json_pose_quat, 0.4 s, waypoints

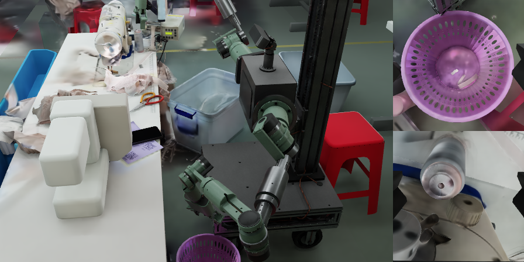R 478 -578 145, 10 2 -100, -28 96 0, 72. L 241 386 -284, -28 -34 -90, -78 63 0, 75. Camera 406 1498 892, -9 -82 -56, -99 11 0
{"right": {"position": [0.478, -0.578, 0.145], "rotation": [0.049, -0.144, 0.988, 0.005], "gripper": 0.072}, "left": {"position": [0.241, 0.386, -0.284], "rotation": [0.206, 0.421, -0.878, 0.097], "gripper": 0.075}}

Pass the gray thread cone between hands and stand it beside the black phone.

{"right": {"position": [0.488, -0.589, 0.106], "rotation": [0.049, -0.090, 0.995, 0.003], "gripper": 0.060}, "left": {"rotation": [0.207, 0.422, -0.877, 0.096]}}
